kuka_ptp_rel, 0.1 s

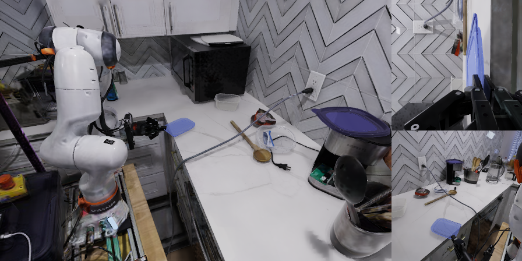R joints 59 20 19 -146 -82 80 77, 327 258 18, 91 -42 0, 0 0 -100, 9. Camera 112 -558 582, 36 74 -57, 90 -44 -1

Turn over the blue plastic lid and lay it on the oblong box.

PTP_REL {A1 -0.06, A2 -0.59, A3 0.02, A4 -0.16, A5 0.01, A6 0.13, A7 -0.41}
GRIP(0.0)
